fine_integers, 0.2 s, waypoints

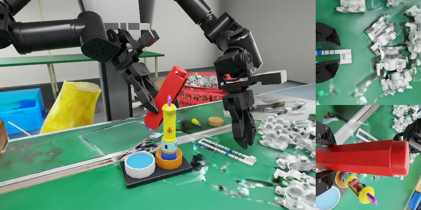R 312 26 139, 51 36 -78, 65 -75 8, 47. L 487 237 47, 31 10 -95, 25 -97 -2, 27. Camera 835 -222 366, -85 39 -34, 42 91 -2
31169,2557,13912,-26354,-10289,-9541,4696,48713,23726,4748,-30111,-3816,-4952,2660

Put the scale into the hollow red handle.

31154,2579,13911,-26338,-10292,-9532,3106,49609,23526,4735,-29983,-4341,-5058,2615
